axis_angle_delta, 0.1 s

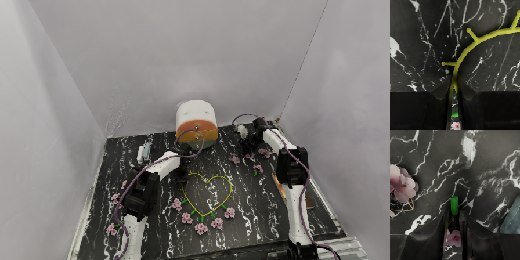R 551 -262 19, 34 44 -83, 79 -62 -1, 17. L 373 110 15, 14 1 -99, 3 -100 0, 5. Camera -93 58 892, 69 -4 -72, -8 -100 -3

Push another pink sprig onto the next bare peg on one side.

right position: 0.0 0.1 0.1; rotation: -0.51 -0.86 0.07 0.5; gripper: 0.0
left position: 0.0 0.0 0.0; rotation: -0.62 -0.32 -0.71 0.1; gripper: 0.0
